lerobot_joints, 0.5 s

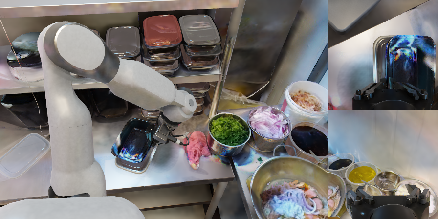R joints -87 -36 52 95 120 -25 1, 662 -319 302, 79 21 -58, 28 -96 2, 88. L joints 77 56 -19 -117 -23 -24 60, 256 433 96, -27 25 -93, -67 65 37, 7. Camera 106 -73 922, 25 60 -76, 92 -39 0
{"right_j1.pos": -86.5, "right_j2.pos": -35.9, "right_j3.pos": 51.5, "right_j4.pos": 94.7, "right_j5.pos": 120.1, "right_j6.pos": -24.9, "right_j7.pos": 0.9, "right_grip.pos": 100, "left_j1.pos": 77.3, "left_j2.pos": 55.6, "left_j3.pos": -19.1, "left_j4.pos": -117.2, "left_j5.pos": -22.7, "left_j6.pos": -24.3, "left_j7.pos": 60.4, "left_grip.pos": 8}

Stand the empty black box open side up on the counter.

{"right_j1.pos": -86.5, "right_j2.pos": -35.9, "right_j3.pos": 51.5, "right_j4.pos": 94.7, "right_j5.pos": 120.1, "right_j6.pos": -24.9, "right_j7.pos": 0.9, "right_grip.pos": 100, "left_j1.pos": 74.9, "left_j2.pos": 56.1, "left_j3.pos": -17.3, "left_j4.pos": -118.0, "left_j5.pos": -23.4, "left_j6.pos": -24.3, "left_j7.pos": 61.1, "left_grip.pos": 0}
